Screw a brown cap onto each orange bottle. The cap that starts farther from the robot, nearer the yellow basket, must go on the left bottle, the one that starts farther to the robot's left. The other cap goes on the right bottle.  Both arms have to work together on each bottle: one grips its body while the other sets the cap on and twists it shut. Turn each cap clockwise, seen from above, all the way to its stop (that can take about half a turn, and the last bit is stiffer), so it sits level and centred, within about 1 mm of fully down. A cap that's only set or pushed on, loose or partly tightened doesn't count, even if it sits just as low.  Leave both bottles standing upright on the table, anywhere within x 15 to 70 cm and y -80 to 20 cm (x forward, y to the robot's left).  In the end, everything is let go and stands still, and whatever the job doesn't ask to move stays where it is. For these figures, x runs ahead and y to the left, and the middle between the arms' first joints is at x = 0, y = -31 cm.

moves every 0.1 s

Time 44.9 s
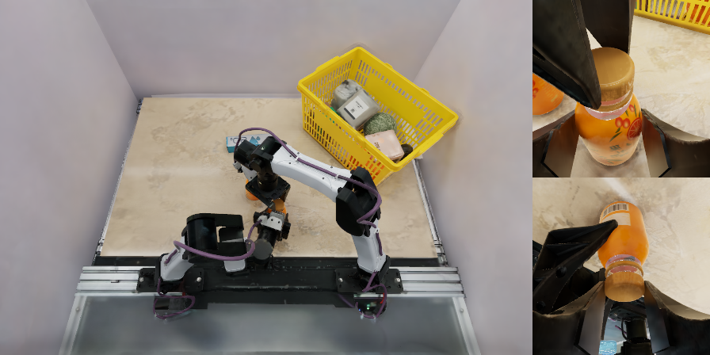C562 R506714342502600502569498572039 L508726343533505594594500467062

R500520499 L499503500
R501516499 L499502499
R502515499497508500490 L499502499
R502515499497516500490 L499502500
R502516499497524500490 L499502500
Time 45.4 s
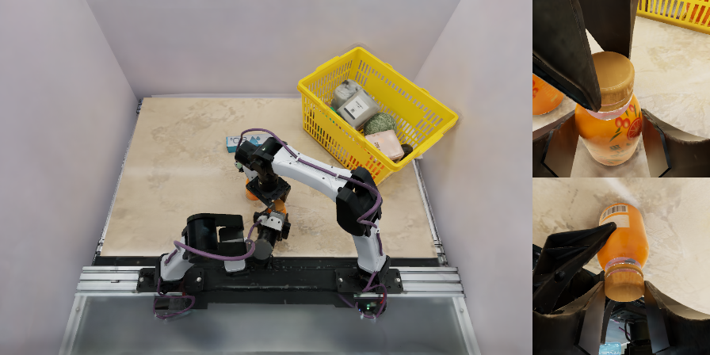C562 R507714342501600502573498568039 L508726343533505594594500467062

R503516499497528500490 L499502500
R503516499497530500490 L500502499
R504515499497531500490 L499502500
R503514499497532500490 L499502500
R504513499497532500490 L500502500
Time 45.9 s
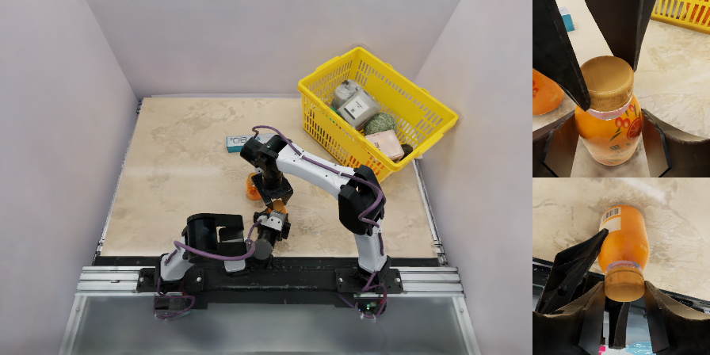C562 R507715343501600501592499540039 L508726343533505594594500467062

R503512499498532500490 L500503500
R503511499498532500490 L500504500
R503511499498532500490 L499504500
R504511499498532499490 L500505500
R504511499498532499490 L500506500
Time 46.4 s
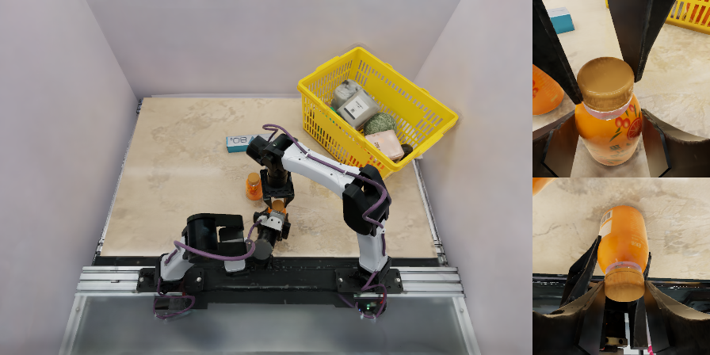C562 R507715343501600501600499505039 L508726343533505594594500467062

R504511498498532499490 L500506500
R504511498498533500490 L500507500
R504511498498533500490 L500508500
R504508498498524499490 L500508500
R504505498497516499490 L500508500
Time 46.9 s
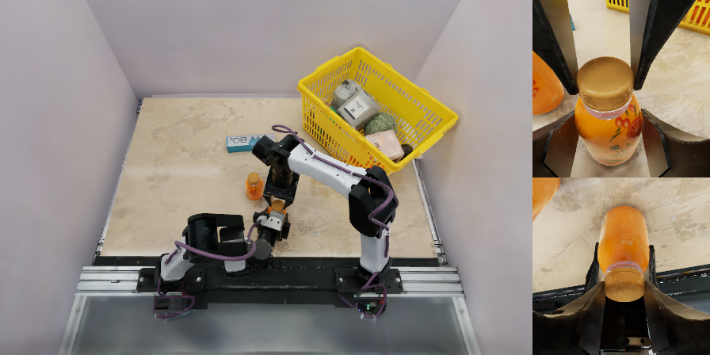C562 R507715343500600501596500473039 L508726343533504594594500467061

R503502498497509499490 L500508499
R504501498498505499490 L500508499
R503501498498504499490 L500508499
R503502498498503499490 L500508500
R503502498498502499490 L500507500
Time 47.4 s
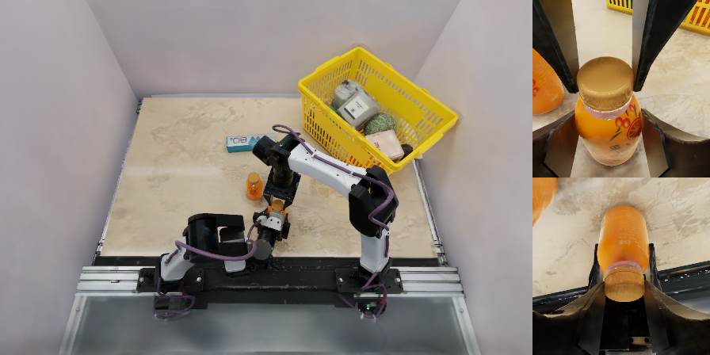C562 R508715343501600501595500468039 L508726343533504594594499467061

R504501498 L500508499
R503501498 L500508499
R503501498 L500508499
R503501498 L500507500
R503501498 L500508500
R503501498 L500508499
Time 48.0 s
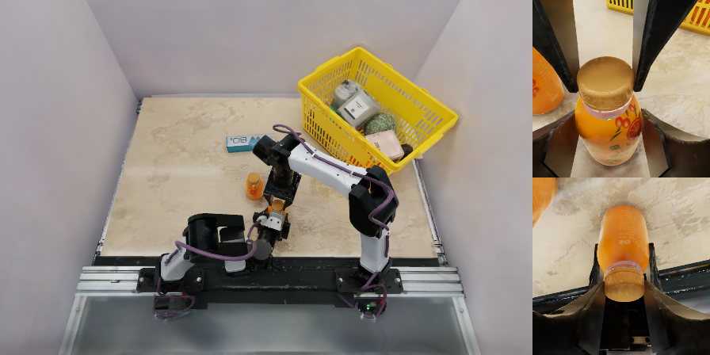C562 R508715343501600500594500467039 L508726343533504594594499467061

R503502498 L500508499
R503502498 L500508499
R503502498 L500508500
R503502498 L500508500500500503490
R502502498499507499490 L500508500499501503490
R501503499499514499490 L500508499499501503490
R501503498499521499490 L499508499499501503490
R501503498500524500490 L499509499499501503490
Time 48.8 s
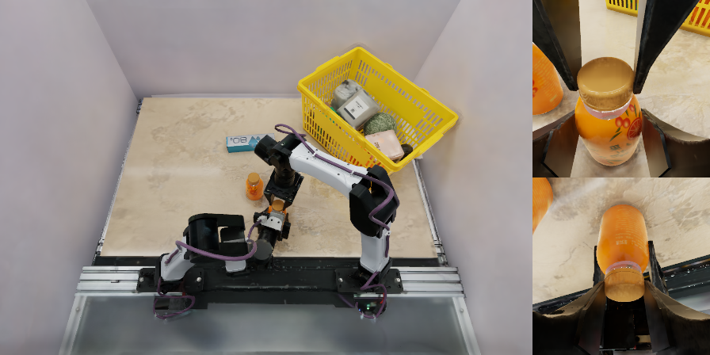C562 R508715343501600499590498456039 L508726343533504594594499467061

R502503498500526500490 L499509499499501503490
R502503498500526500490 L499509499499501503490
R502502498500527499490 L499509499499501503490
R502502497500527499490 L499509499499501503490
R502502497500527499490 L499509499
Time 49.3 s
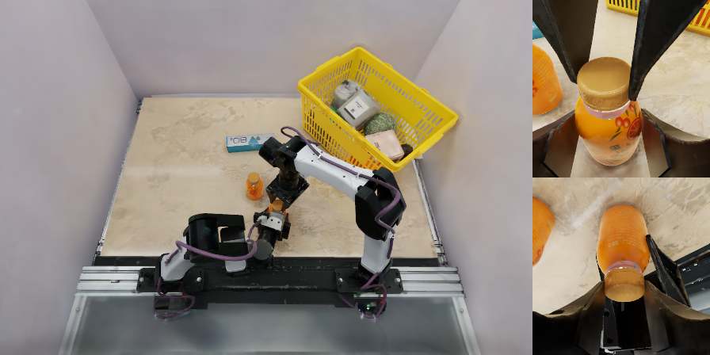C562 R509715343501600499572499431039 L508726343533504594594499467061

R502503497500528499490 L499509499
R502503497500528499490 L499509499
R501503496500529499490 L499509499499501503490
R501502497499522499524 L499509499499501503490
R501502498500515499524 L499509499499501503490
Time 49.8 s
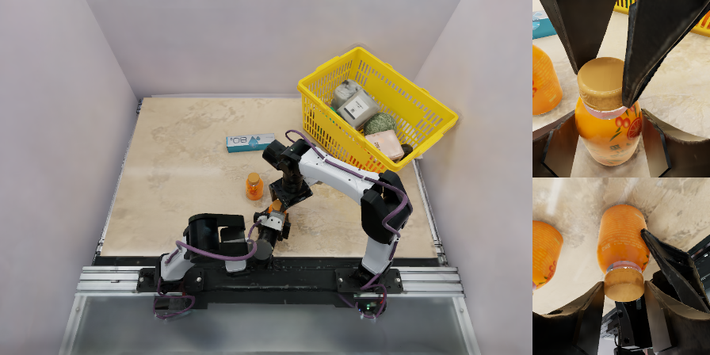C562 R509715342501600498550498413050 L509726343533504594594499467061

R502503499500509499521 L499509499499500503490
R499503500501504500500 L499509499499500503490
R498502501 L499509499499501503490
R497501502 L499509499499501503490
R497501502 L499509499499501503490
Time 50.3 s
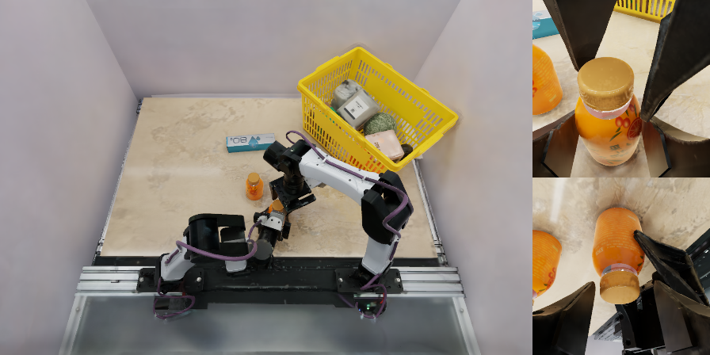C562 R510716342502600497545496411061 L509726343533504594595499467061

R495502504502491501513 L499509499499501503490
R493502505502483501513 L499509499499501503490
R493501505502461501515 L499509499499501503490
R493501506502442502507 L499509499499501503490
R492502507502427501505 L499509499499501503490
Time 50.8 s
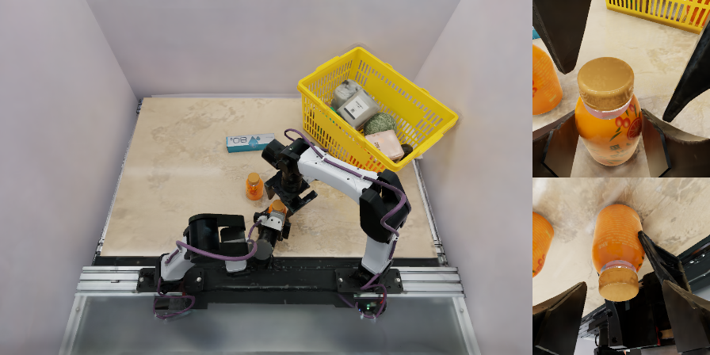C562 R509715342501600498569498428079 L509726343533504594595499467061

R495504505501419500500 L499509499499501503490
R495504504500429499495 L499509499499501503490
R495503504500441499495 L499509499499501503490
R497502503500460499479 L499509499499501503490
R498503503500475499483 L499509499499501503490
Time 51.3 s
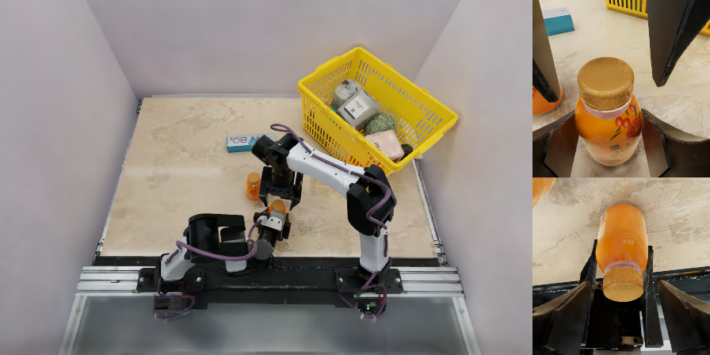C562 R508716343500600499599500486065 L509726343533504594595499467061

R498503502500485499488 L499509499499501503490
R496503503500490499500 L499509499499501503490
R495503504500493499500 L499509499499501503490
R494503504500494499500 L499509499499501503490
R495503503501496500476 L499509499499501503490
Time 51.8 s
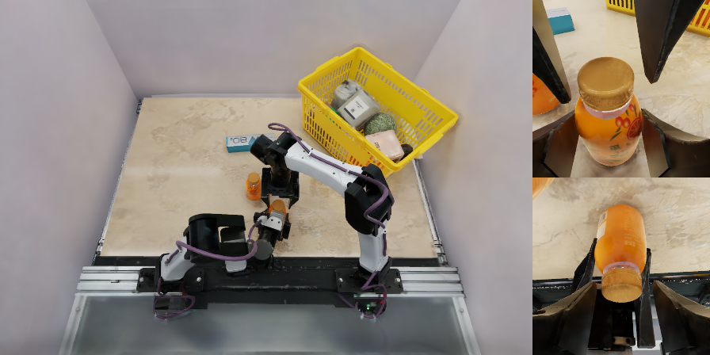C562 R508716343501600499600499495056 L509726343533504594595499467061

R497502501501497500476 L499509499499501503490
R499500501501499500482 L499509499499501503490
R500500501500500500495 L498508499499501503490
R500500501500500500495 L498509499499501503490
R500500501500500500495 L498509499499501503490
R500502501500508500505 L498509499499501503490
R501503501500517500500 L499509499499501503490
R502503501500525500500 L499508499499501503490
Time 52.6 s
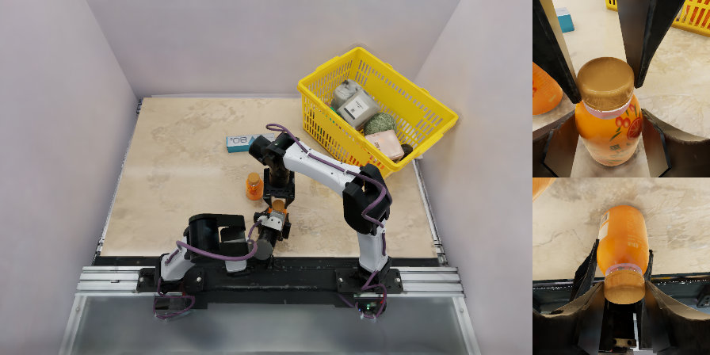C562 R508716343502600499600498494040 L509726343533504594594499467061

R502503501500532500500 L499509499499501503490
R502504500500537501500 L498509499499501503490
R502504499500540501500 L498508499499501503490
R502503498500542501500 L498508499499501503490
R502503498500543501500 L498508499499501503490
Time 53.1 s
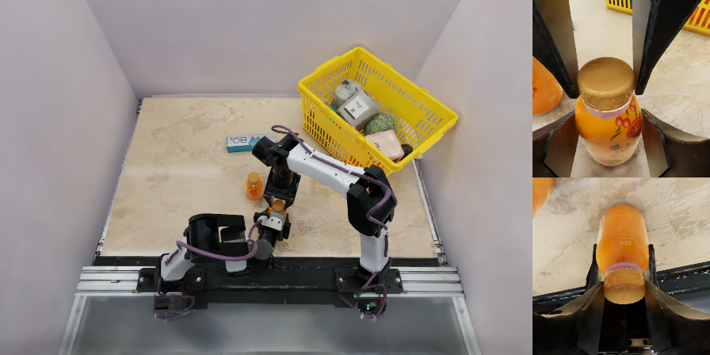C562 R508716343502600500595498467040 L509726343533504594594499467061

R502503499499544501500 L498508499499501503490
R503503499499544501500 L499508499499501503490
R503503500499544501490 L498508499499501503490
R504503500499543501490 L498508499499501503490
R504503500499543501504 L498508499499501503490
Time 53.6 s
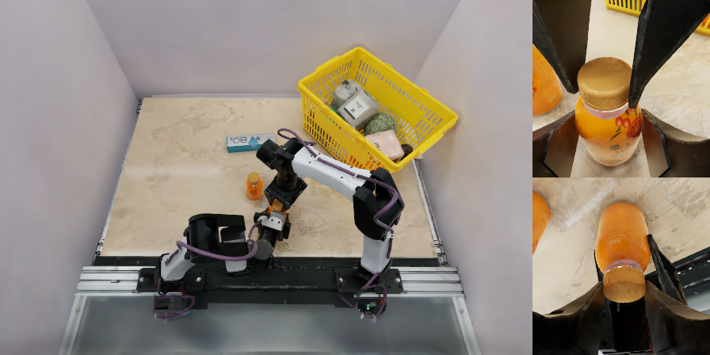C562 R508716342502600500577498437039 L509726343533504594594499467061

R505503500499544501500 L498508499
R504502501499538500500 L498505499
R505500501499530500490 L498502499
R505499501499522500490 L498501499
R505499501499517500504 L498500499
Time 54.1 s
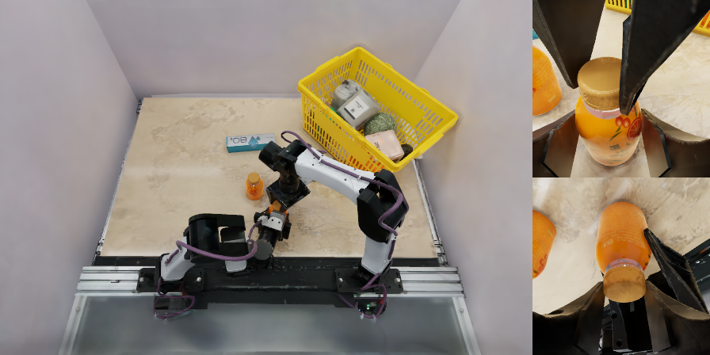C562 R508716342502600499561498421040 L509726343533504594594499467061

R505500501499516500500 L498500499
R505499501500515500500 L498500499
R505500501500514500500 L498500500
R505500501500514500500 L498500500
R505500501500513500500 L498500499
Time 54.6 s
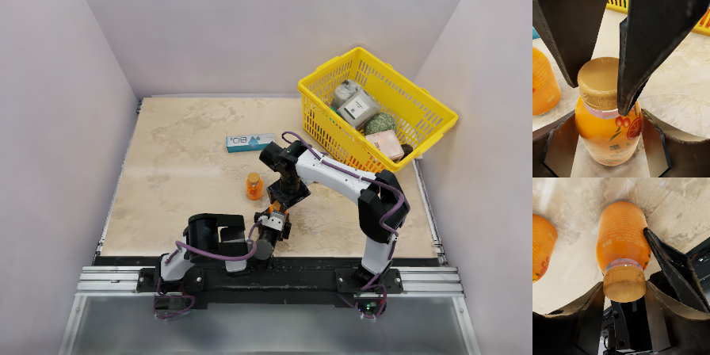C562 R508716342501600499557498418040 L509726343534504594594500466061

R504500502499511500500 L497500500
R503500502499508500500 L497500500
R503500502499505500500 L497500500
R503500502 L496500500
R503500502 L497500500
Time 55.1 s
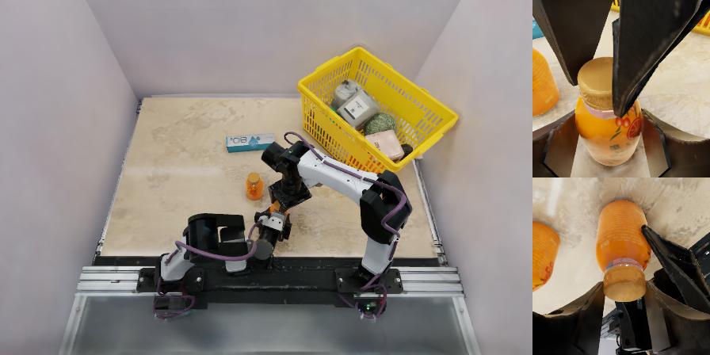C562 R508716342500600498549498413039 L509726342535504594594500465061

R503500502 L497500500
R503500502 L496500500
R502500502 L497500500
R502500502 L496500500
R502500502 L497500500
R502500502 L497500500
R502500502 L496500500
R502500502 L497500500
R502500501 L497500500
R502500501 L497500500
R502500501501498499519 L496500500499499502525
R502500501501499499519 L496500500499499502525
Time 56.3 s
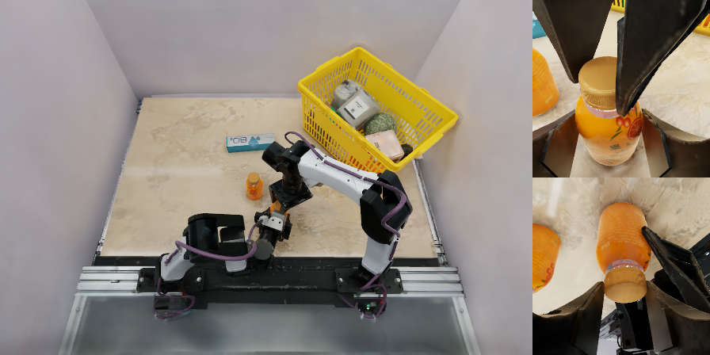C562 R510717343502600499549498413049 L509728342534506594594502465073

R501499501501499499516 L496500500500499502523
R492498493498498502500 L501490501501499496500
R489498489497497503500 L505483502502499492500
R488498490497498504500 L505483502502499491500
R489498491497498504500 L505483502502499492500
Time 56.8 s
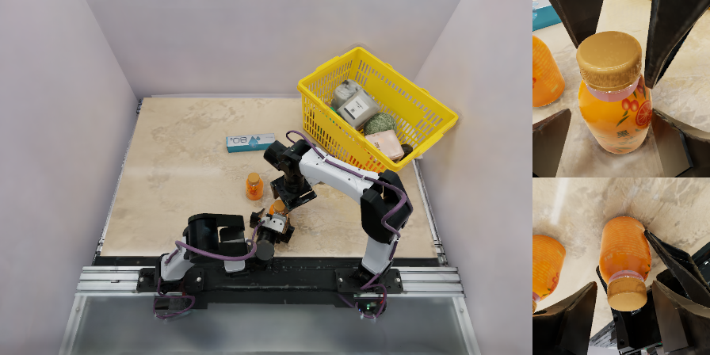C562 R511717344504600500549498413057 L507731342534510594594507465085

R492494495498497504500 L503483496502499492500
R496491499499495503500 L500485490502499494500
R500484503500489502500 L495488477501500496500
R503477506500483501500 L489492466
R512473506500480501500 L484494461
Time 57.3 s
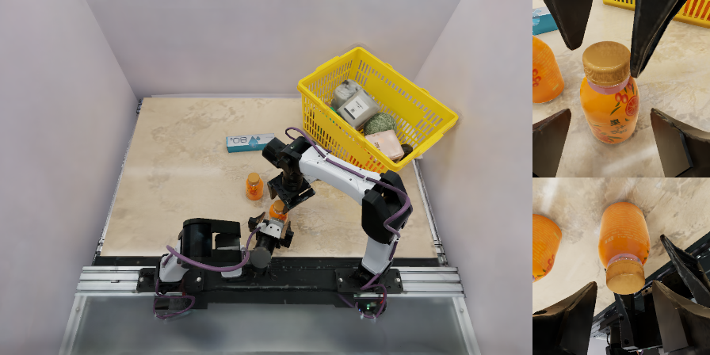C562 R509712343501600500559499419057 L507725335535506593593502464085

R521475503499480500500 L483494463
R522486500498485498500 L485498476500497501500
R525488498499489499500 L486503487500496503500
R522487498500493500500 L487506494500496504500
R522487499501495501500 L489507497500497505500
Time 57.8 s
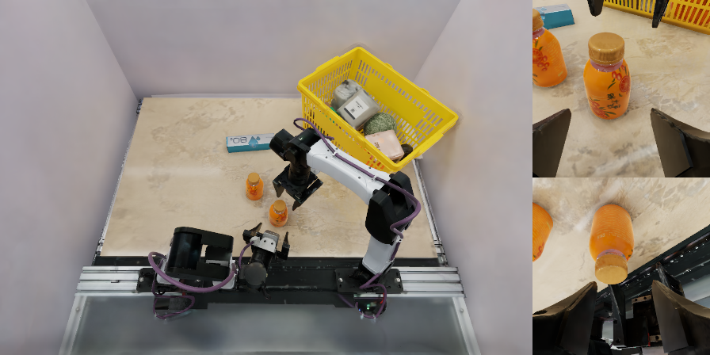C562 R516706343501600499571498430057 L504722326534504594594498466085

R522491497500497500500 L491506496500499505500
R519497497 L493506496500500505500
R517503495 L494507497500500505500
R516504496 L495508498500500505500
R516504496 L495508499500500505500
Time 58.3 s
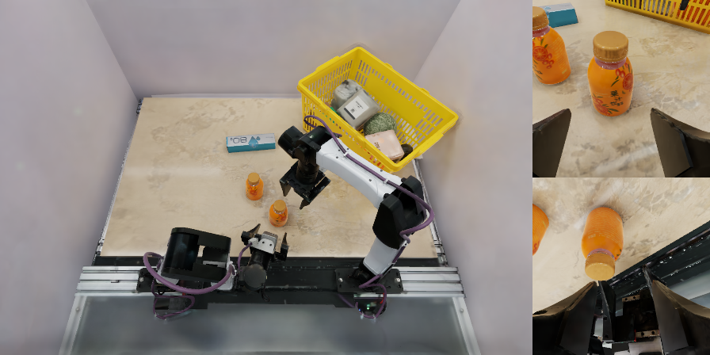C562 R520704342501600499573499432057 L503722325533504594594498467085

R516502496 L496507499500500505500
R515502496 L496507499500500505500
R513503497 L496506499500500504500
R510504498 L497504500
R508505499 L498502500
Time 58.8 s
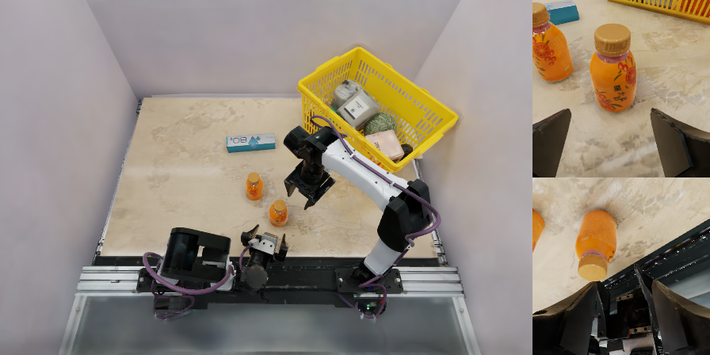C562 R523703341501600500573499432057 L502724325533506594594502466085

R507505499
R506504499
R506504499
R505504499
R503502500
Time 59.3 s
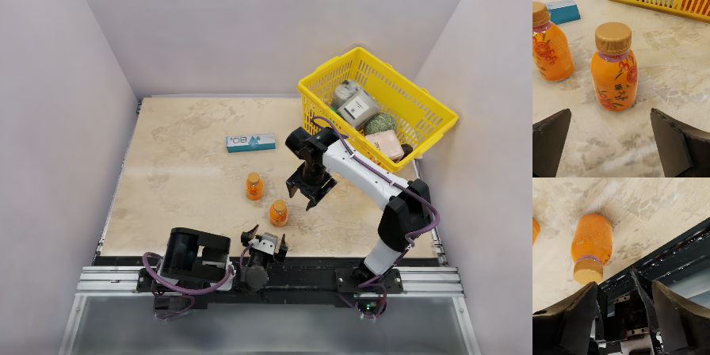C562 R525704341502600498573497431057 L502724325533506594594502467085

hold
hold
hold
hold
hold
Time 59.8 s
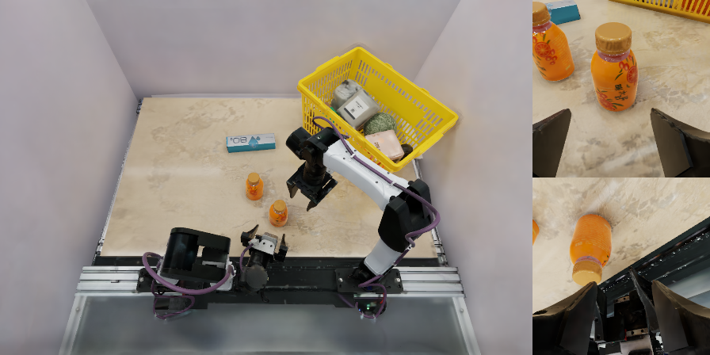C562 R525704341502600498573497431057 L502724325533506594594502467085

hold
hold
hold
hold
hold
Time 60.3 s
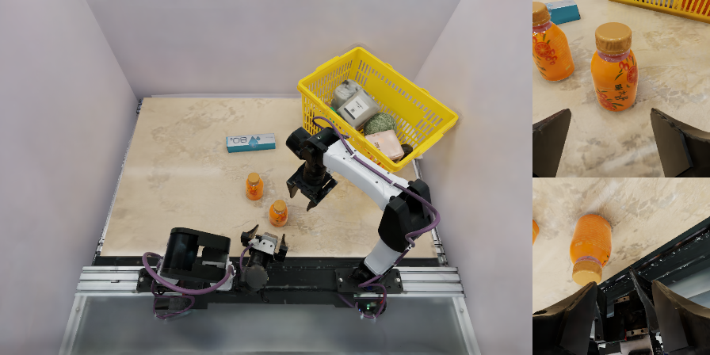C562 R525704341502600498573497431057 L502724325533506594594502467085

hold
hold
hold
hold
hold
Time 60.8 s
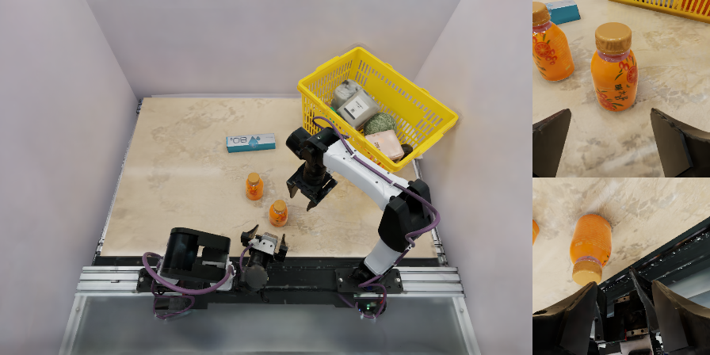C562 R525704341502600498573497431057 L502724325533506594594502467085

done
